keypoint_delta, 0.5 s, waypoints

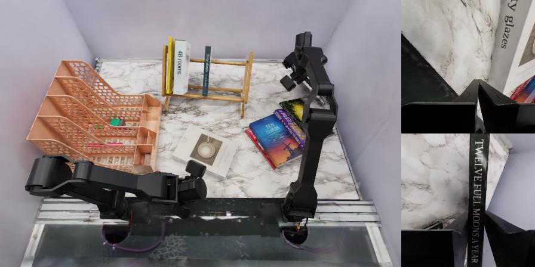R 457 742 719, 45 81 38, 73 -57 38, 16. L -3 799 245, 44 81 38, 33 -55 77, 0. Camera 853, 1 87 50, 100 -1 0

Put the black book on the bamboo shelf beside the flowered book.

R503498501514489507490507495 L500500500500500500500500500
